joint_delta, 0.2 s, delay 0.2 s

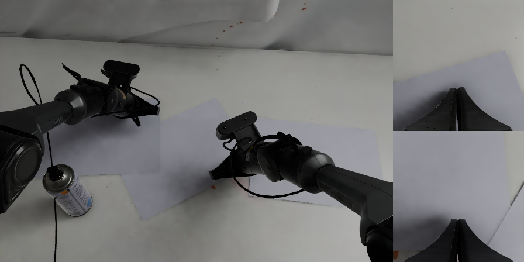R joints 35 114 -65 0 17 0, 383 -59 35, 41 26 -87, 53 -85 0, 0. L joints -12 126 -81 1 18 -6, 512 202 21, 53 -7 -85, -13 -99 0, 0. Camera 15 -8 725, 53 6 -85, 10 -99 0

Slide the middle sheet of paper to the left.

R501533498492505508500 L493522492517485484500
